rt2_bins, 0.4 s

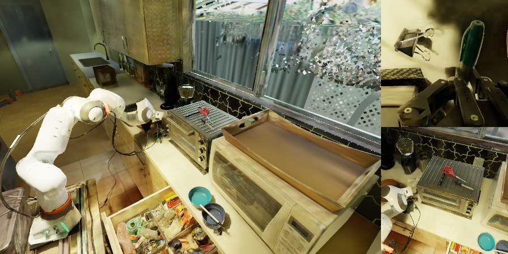R 683 352 16, 41 -5 -91, 1 100 -5, 17. Camera 301 -810 822, 40 76 -52, 89 -46 0

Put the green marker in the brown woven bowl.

0 128 128 165 128 129 128 255
